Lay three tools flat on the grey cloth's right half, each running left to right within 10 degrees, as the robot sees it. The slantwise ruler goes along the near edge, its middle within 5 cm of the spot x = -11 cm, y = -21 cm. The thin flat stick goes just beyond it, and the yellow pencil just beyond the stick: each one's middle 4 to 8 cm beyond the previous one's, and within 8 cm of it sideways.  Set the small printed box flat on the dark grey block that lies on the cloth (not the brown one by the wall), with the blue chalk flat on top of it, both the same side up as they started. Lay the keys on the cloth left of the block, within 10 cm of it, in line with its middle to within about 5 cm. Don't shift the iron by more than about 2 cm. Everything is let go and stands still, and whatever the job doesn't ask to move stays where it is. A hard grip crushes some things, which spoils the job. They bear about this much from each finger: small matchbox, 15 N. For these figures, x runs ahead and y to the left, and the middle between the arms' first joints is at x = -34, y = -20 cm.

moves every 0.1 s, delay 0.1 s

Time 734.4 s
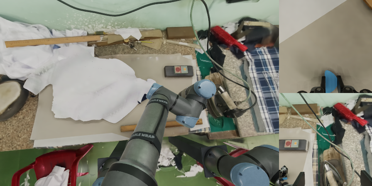C578 R631585280499587549600500504088 L567687275500600500436500423021

L501498501500500499479
L500498501500500499479
L500499501
hold
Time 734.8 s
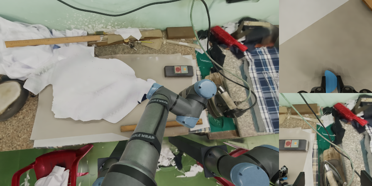C578 R631585280499587549600500504088 L568686275501600500436501423021

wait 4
L500489501
L500478502
L503459521500494501490
L505445540500489501490
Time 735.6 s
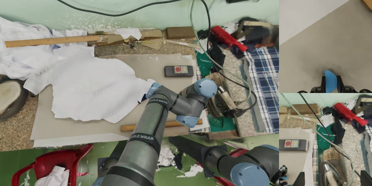C578 R631585280499587549600500504088 L568683276501600500436501423021

L508446565500478501490
L510451585500469500490
L511466599500459500490
L512480608500453500490
